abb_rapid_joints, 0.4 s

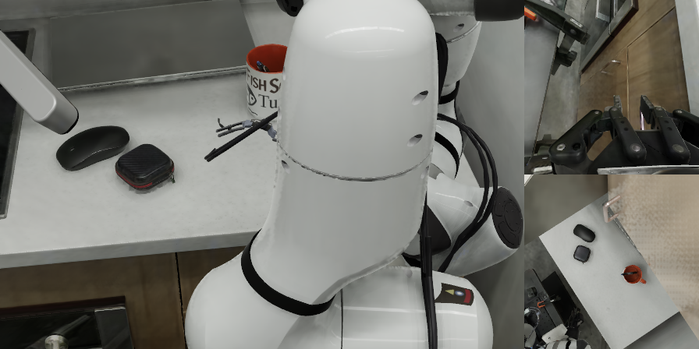R joints -8 7 -19 -165 89 137 -34, 302 -34 112, 36 55 -76, 88 7 47, 30. Camera -404 100 990, 74 -7 -67, -9 -100 0
MoveAbsJ [-7.7,6.9,-19.2,-165.3,88.6,137.5,-33.6], vmax, fine, tool0;
g_MoveTo 29.7;

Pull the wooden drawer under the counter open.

MoveAbsJ [-8.7,11.2,-18.4,-166.7,116.4,133.0,-50.0], vmax, fine, tool0;
g_MoveTo 29.6;
